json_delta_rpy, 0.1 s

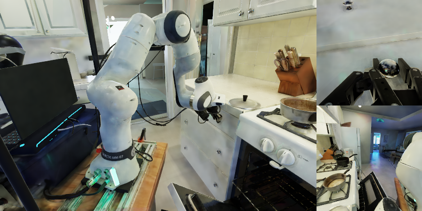R 413 515 -136, 32 39 -86, -53 83 18, 31. Camera 294 -442 350, -25 89 -38, 97 25 -6

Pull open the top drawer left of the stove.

{"arm": {"position": {"x": -8.9, "y": -5.8, "z": 0.1}, "rotation": {"roll": -0.6, "pitch": 0.5, "yaw": 0.1}, "grip": 0.01}}
